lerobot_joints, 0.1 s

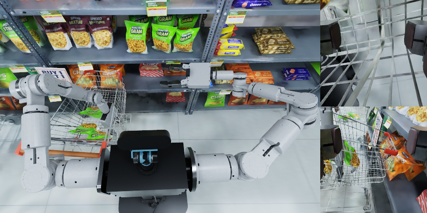R joints 7 38 141 90 23 45 -135, 576 -91 81, 20 96 -20, 98 -18 13, 101. L joints 162 -83 -99 -86 21 -24 89, 437 274 -384, 0 -5 -100, 96 -29 1, 101. Camera -146 -30 928, 51 -3 -86, -4 -100 1
{"right_j1.pos": 7.5, "right_j2.pos": 38.0, "right_j3.pos": 140.9, "right_j4.pos": 89.6, "right_j5.pos": 23.2, "right_j6.pos": 45.3, "right_j7.pos": -134.9, "right_grip.pos": 100, "left_j1.pos": 161.5, "left_j2.pos": -82.9, "left_j3.pos": -99.3, "left_j4.pos": -85.6, "left_j5.pos": 21.0, "left_j6.pos": -24.3, "left_j7.pos": 89.3, "left_grip.pos": 99}

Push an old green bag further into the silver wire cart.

{"right_j1.pos": 7.7, "right_j2.pos": 38.0, "right_j3.pos": 140.7, "right_j4.pos": 90.5, "right_j5.pos": 23.4, "right_j6.pos": 44.5, "right_j7.pos": -134.6, "right_grip.pos": 99, "left_j1.pos": 162.3, "left_j2.pos": -81.2, "left_j3.pos": -100.0, "left_j4.pos": -83.6, "left_j5.pos": 22.5, "left_j6.pos": -25.6, "left_j7.pos": 93.6, "left_grip.pos": 98}
